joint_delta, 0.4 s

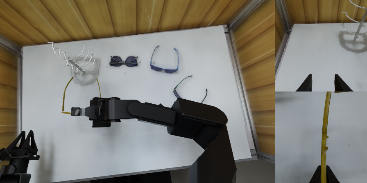R joints -40 21 68 -106 -50 13 64, 308 74 193, 2 62 -79, 100 -7 -3, 5. L joints -37 -15 21 125 24 -10 -22, 260 320 198, 94 -4 -34, -4 -100 0, 26. Camera 268 -98 833, 17 -2 -99, -11 -99 0

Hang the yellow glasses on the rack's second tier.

R474434498566505506512495 L500500500500500500500501
